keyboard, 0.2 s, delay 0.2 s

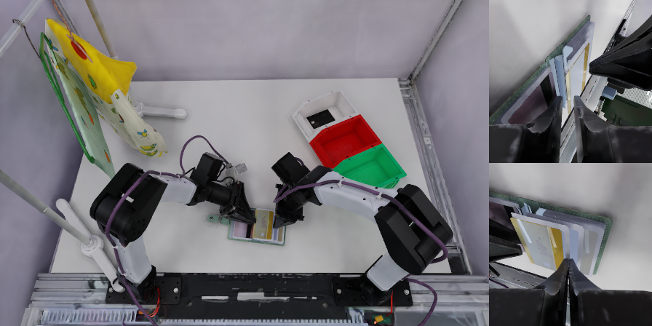R 62 939 314, -35 94 3, 93 35 -13, 0. L -10 944 330, 85 50 -15, 49 -87 -9, 12. Camera 972, -3 88 48, 100 3 0

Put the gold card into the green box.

L> x1
